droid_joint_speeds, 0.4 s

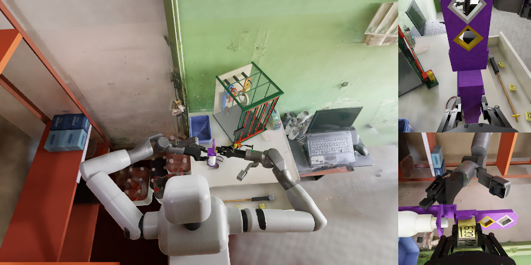R joints -8 73 4 -115 -15 -51 2, 353 -133 268, 25 97 1, -2 0 100, 25. L joints -112 40 118 -106 -89 4 -33, 361 -79 200, -6 -91 -42, -100 7 -1, 30. Camera -133 -25 1241, 52 -1 -85, -5 -100 -1

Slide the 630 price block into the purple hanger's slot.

[0.00, -0.01, -0.01, 0.01, 0.01, 0.00, 0.00, 0.42, 0.00, 0.00, 0.00, 0.00, 0.00, 0.00, 0.00, 1.00]
